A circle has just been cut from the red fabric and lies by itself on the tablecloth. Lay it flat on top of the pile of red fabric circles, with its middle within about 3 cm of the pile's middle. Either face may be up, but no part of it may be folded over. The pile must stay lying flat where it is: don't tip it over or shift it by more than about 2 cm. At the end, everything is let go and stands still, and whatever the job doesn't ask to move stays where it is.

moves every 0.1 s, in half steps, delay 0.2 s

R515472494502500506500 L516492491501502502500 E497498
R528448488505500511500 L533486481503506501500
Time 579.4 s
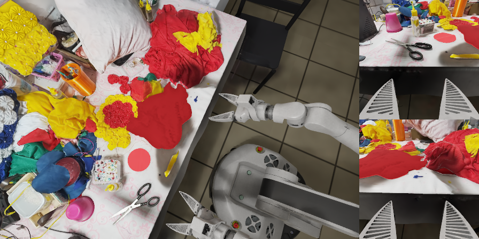C573 R544719334427561531540500592119e676665263 L496719223427563528538504592119e630664157 E500533

R531452487504500509500 L537492480502506499500
R535454485504500509500 L539494475500504500500
R537448484505500511500 L542488476503506501500
R532454484505500511500 L538492477
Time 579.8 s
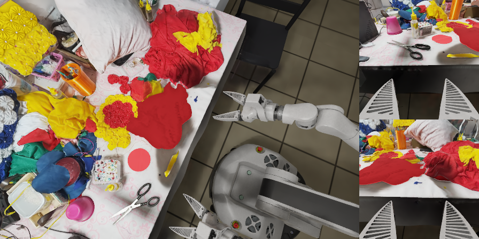C573 R548709332423555533540500592119e683666260 L501716220427561531541503591119e634665152 E500533

R530452485505498511500 L538490477502504499500
R535444485505498511500 L542484480503506501500
R531450487505500511500 L536486478501506502500
R531450487505500511500 L535486481502506499500
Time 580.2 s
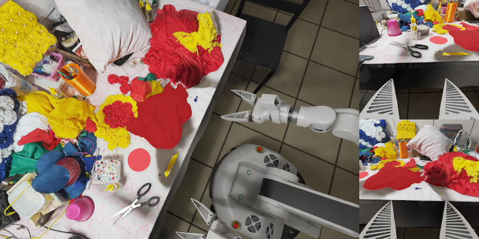C573 R553700330420549534539500592119e691667257 L507712217427559534544502590119e640665147 E500533

R532448484505500511500 L533480481502506499500
R531450487505500511500 L532482482502506499500
R520474491502500506500 L521494489
R526458489502500510500 L527482486500504500500
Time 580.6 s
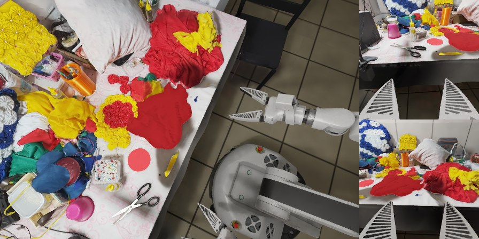C573 R560687327416540536539500592119e701666253 L514707213428558539548501588119e647664140 E500533

R539430483504500515500 L536464482503506501500
R528454488504500509500 L524478485
R510490493 L513500494
L506506499
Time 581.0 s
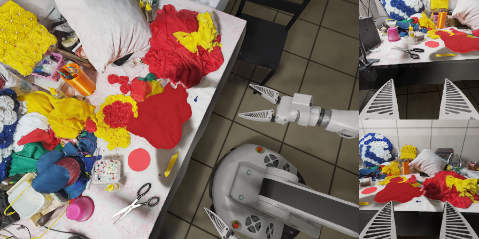C573 R565676325413532537539500592119e709665249 L518701210428556541550501586119e650663136 E500533

L504504500
L504504500
L504504500
hold
hold
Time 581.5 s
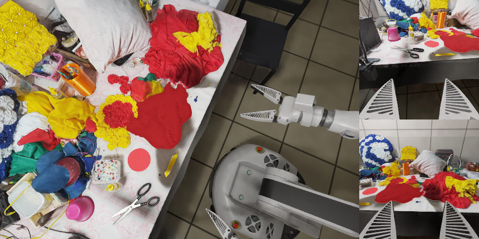C573 R566676325413532537539500592119e710665249 L519701210429557542551500586119e651663135 E500533

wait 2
B505499497
B510497496
B514496494
B518495494
B520495493
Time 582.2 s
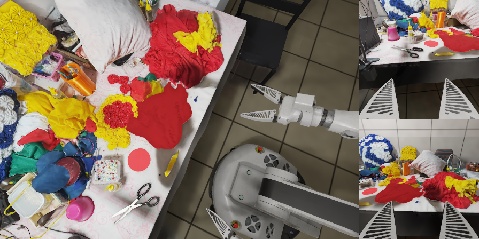C573 R566676325413532538540500592119e710665249 L519702210429557542551500586119e650663135 E500533

B521494493
B521494493
B521494493
B521494493
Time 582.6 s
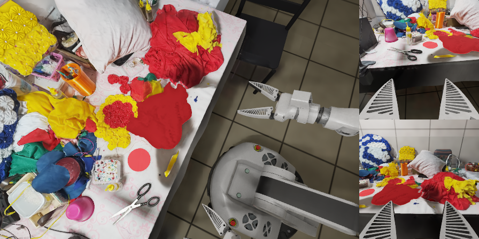C573 R564676328414532539541500591119e706665250 L515702214430557543552500585119e646663138 E500533

B521494494
B522494493
B522493493
B522493493
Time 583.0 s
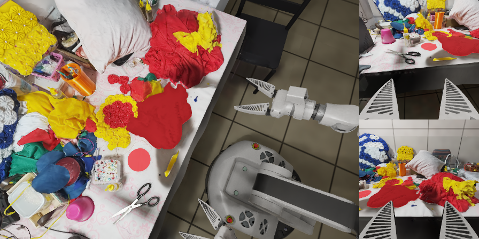C573 R561676332414532540542500591119e703665252 L511702219430557544553500585119e641663140 E500533

B521493493
B521494493
B521494494
B521494494
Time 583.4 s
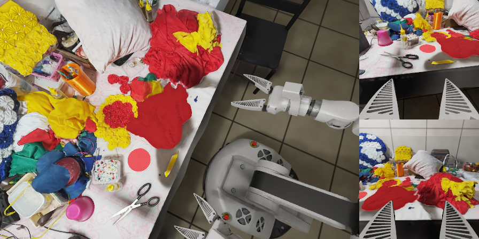C573 R558676337415532541543500590119e699665255 L507702224431557545555500584119e635663144 E500533

B521494493
B521494493
B521494493
B521494493
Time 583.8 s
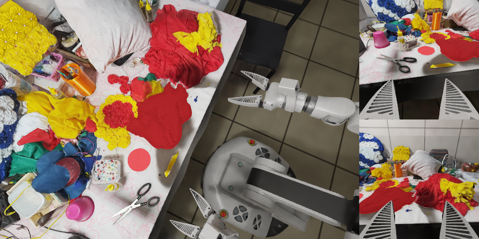C573 R556676341415532542544500590119e695665257 L503702228432557546556500583119e630663147 E500533

B522494493
B522494493
B522494493
B522493494
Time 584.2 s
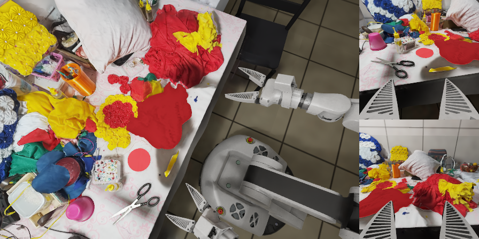C573 R554676345416532543546500589119e692665259 L499702233432557547557500582119e625663150 E500533

B521493494
B521493493
B521494493
B521494493
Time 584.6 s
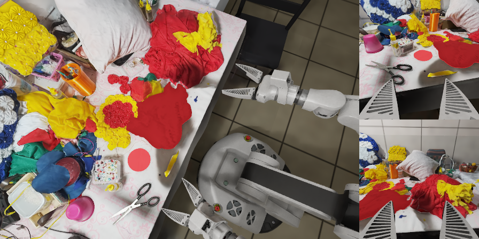C573 R551676349416532544547500588119e688665261 L495702238433557548558500582119e620663153 E500533

B521494493
B521494493
B522494493
B522494493
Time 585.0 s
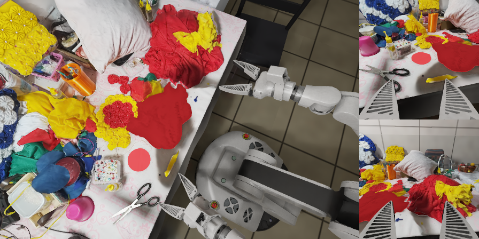C573 R549676353417532546548500588119e685665264 L492702243433557548559500581119e615663156 E500533

B522494493
B522494494
B521494494
B521494493
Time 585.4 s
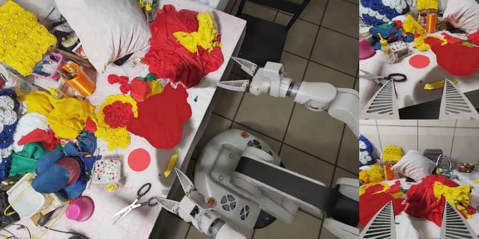C573 R547676357418532547549500587119e681665266 L488702248434557549560500580119e610663160 E500533

B521494493
B521494493
B521494493
B521494493
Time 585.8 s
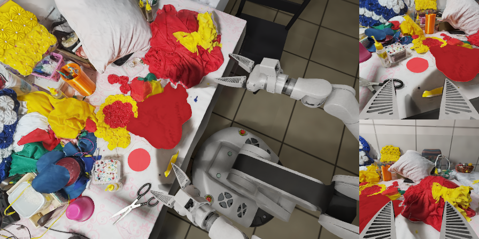C573 R544676362418532548550500586119e678665269 L484702253435557550561500579119e605663163 E500533

B521494493
B522494493
B522494494
B522494494
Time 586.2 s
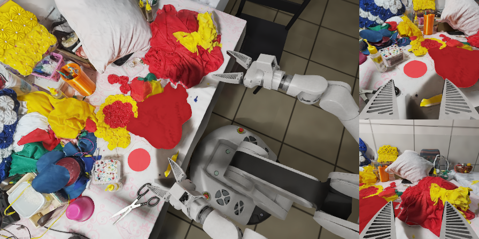C573 R542676366419532549552500586119e675665271 L481702258435557551562500578119e601663166 E500533

B522494493
B521493493
B521493493
B521494493
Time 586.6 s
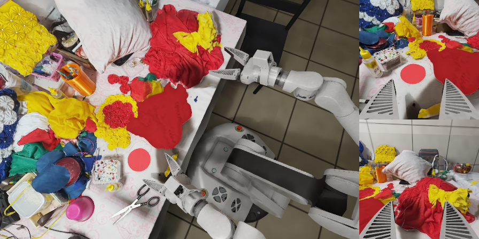C573 R540676370419532550553500585119e671665274 L477702263436557552563500577119e596663170 E500533

B521494493
B522494493
B522494493
B522494493
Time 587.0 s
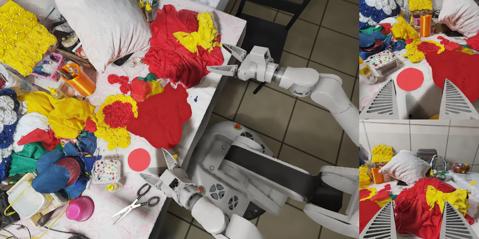C573 R538676375420532551554500584119e668665276 L474702269437557553564500577119e591663174 E500533

B517495495
B512496498
B507497499
hold
